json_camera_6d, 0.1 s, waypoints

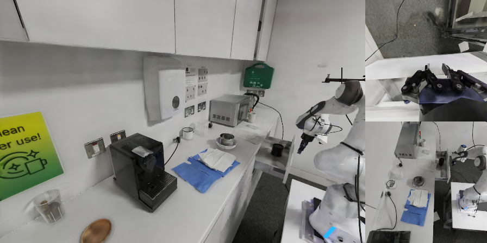R 924 237 1148, -10 89 44, -69 26 -68, 44. Camera 590, -1 -93 -36
{"arm": {"position": [0.924, 0.237, 1.148], "rotation": [0.720, 0.373, -0.585, -0.686, 0.259, -0.680], "gripper": 0.044}}

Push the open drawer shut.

{"arm": {"position": [0.929, 0.256, 1.166], "rotation": [0.723, 0.412, -0.554, -0.677, 0.263, -0.687], "gripper": 0.044}}
